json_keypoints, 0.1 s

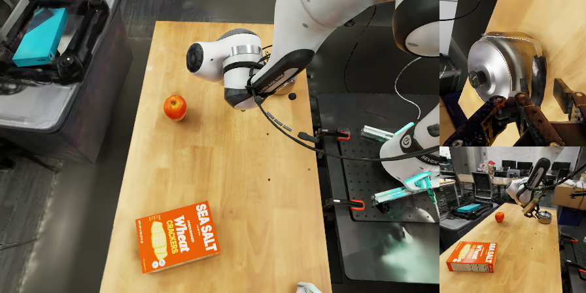R 417 -248 66, -57 -41 -72, 57 43 -70, 31. Camera 517 366 809, 3 -44 -90, -100 -6 0
{"arm": {"points": [485.2, -199.2, 151.6, 402.4, -259.0, 83.5, 431.7, -236.9, 47.8]}}

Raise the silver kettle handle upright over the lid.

{"arm": {"points": [478.6, -205.2, 144.4, 397.5, -264.7, 74.1, 428.0, -242.0, 38.8]}}
